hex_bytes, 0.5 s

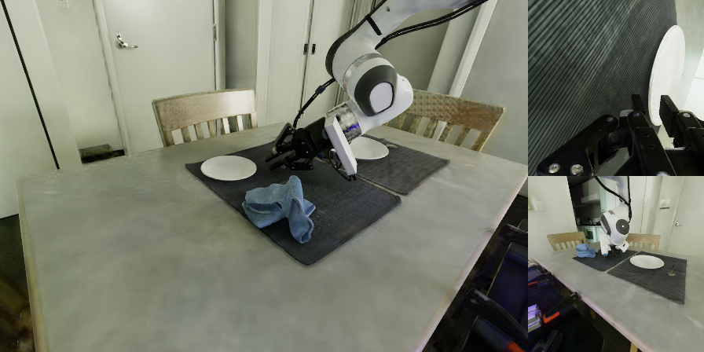R 37 286 615, -83 55 -3, -55 -83 -2, 22. Camera 320, 3 47 88, 100 -6 0

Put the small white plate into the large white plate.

80B7F2933800800800BFB
